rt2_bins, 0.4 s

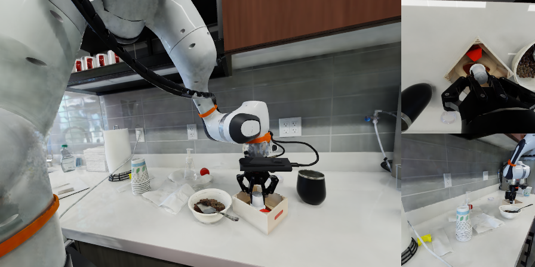R 470 -265 48, 0 0 -100, -23 97 0, 36. Camera -12 -311 350, 88 46 -11, 46 -89 -8

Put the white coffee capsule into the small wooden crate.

0 128 128 128 128 128 128 254
